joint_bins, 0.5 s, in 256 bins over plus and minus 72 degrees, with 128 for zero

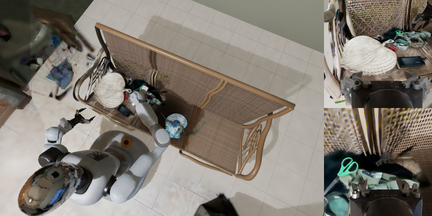R joints 6 77 -61 67 131 -21 66, 645 -19 53, 42 -4 -91, -9 -100 0, 72. L joints 116 -81 -73 -136 -13 33 44, 296 328 149, 78 -21 -59, -26 -97 0, 102. Camera 294 -301 1399, 21 10 -97, 42 -91 0

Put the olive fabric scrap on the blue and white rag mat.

128 134 128 121 128 127 127 181 128 128 128 128 128 128 128 255
